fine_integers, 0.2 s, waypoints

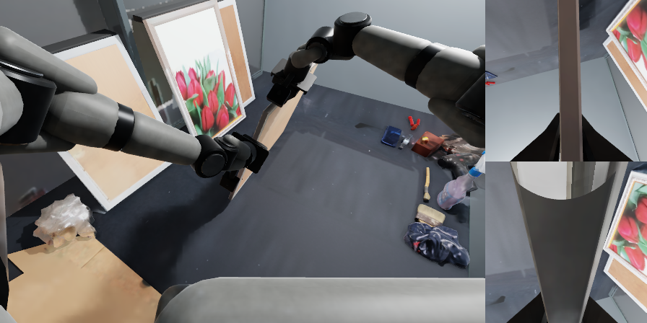R 661 -56 372, 29 14 -95, 47 84 27, 13. L 557 29 281, 80 -26 -54, 45 85 26, 14. Base. Camera 64 60 734, 69 0 -72, 0 -100 0
66105,-5623,37171,7577,27756,3176,1329,55693,2924,28061,6635,20298,31,1395,0,0,0

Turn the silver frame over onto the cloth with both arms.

66578,-3758,36529,8092,27324,3854,0,56711,6121,27335,7257,19975,441,0,1,2,2
